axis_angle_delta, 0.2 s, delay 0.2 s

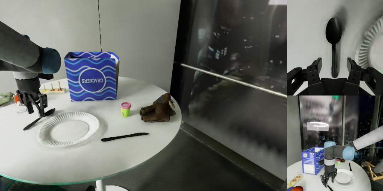R 335 261 50, -1 0 -100, 5 -100 0, 52. Camera -57 -370 438, 84 33 -43, 39 -92 5

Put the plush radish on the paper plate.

position: 0.1 0.0 2.9; rotation: 0.13 -0.35 -0.93 0.3; gripper: 8.5
